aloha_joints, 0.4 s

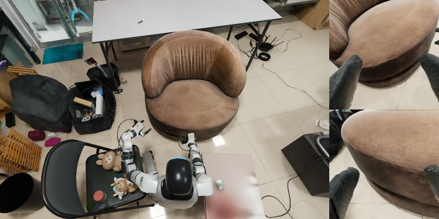R joints -36 -1 -5 62 5 -15 19, 434 -73 426, 89 38 -23, 36 -92 -15, 74. L joints -32 47 10 12 -15 24 -63, 389 207 616, 71 -62 -34, -70 -67 -24, 62. Camera -171 46 1637, 56 3 -82, 5 -100 -1
[-0.567, 0.824, 0.168, 0.207, -0.256, 0.426, -1.093, 0.84, -0.631, -0.020, -0.085, 1.090, 0.080, -0.263, 0.334, 1.00]

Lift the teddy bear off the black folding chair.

[-0.373, 0.953, 0.366, 0.078, -0.376, 0.441, -1.245, 0.83, -0.631, -0.020, -0.085, 1.090, 0.079, -0.263, 0.334, 1.00]
